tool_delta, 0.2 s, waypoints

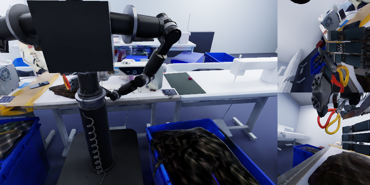R -469 495 995, -60 2 -80, 69 -48 -54, 84, tips -110 -53 139, -138 -147 137, -113 -167 136, -87 -185 128. L -551 403 991, -65 24 -72, -60 42 68, 7, tips -113 70 127, -99 99 119, -61 98 113, -40 119 108. Camera 621, 0 49 87, 100 0 0

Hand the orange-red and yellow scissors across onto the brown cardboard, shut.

R500500500500501500502i499498500m498497499r499498500 L515516509498499497499t501499501i500500501m500500500r500500500
